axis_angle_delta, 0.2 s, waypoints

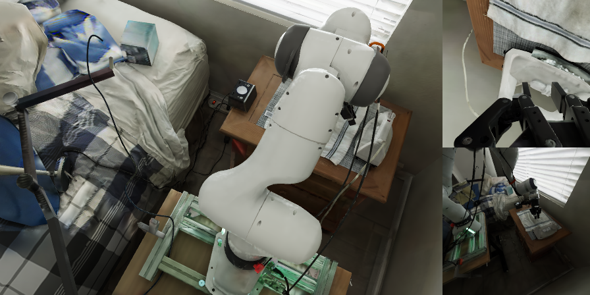R 567 -177 392, -24 -66 -71, 93 5 -36, 33. Camera -202 -3 1433, 41 17 -89, 40 -92 1

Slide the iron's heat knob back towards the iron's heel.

position: 1.6 -2.9 -1.3; rotation: -0.26 -0.30 -0.92 8.7; gripper: 3.3
